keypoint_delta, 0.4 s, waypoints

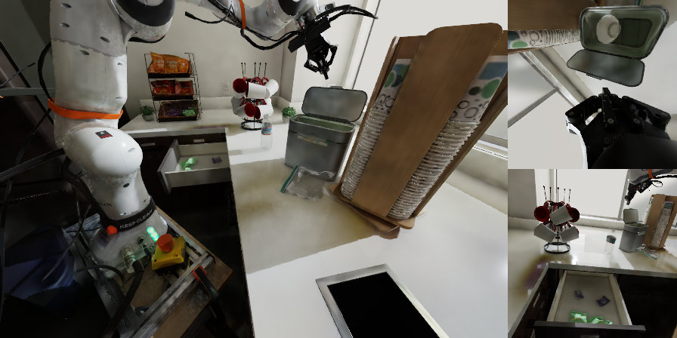R 290 45 753, 54 84 -1, -71 46 52, 2. Camera 412, 0 55 84, 100 -1 0

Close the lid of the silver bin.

R499536486498500501505496497
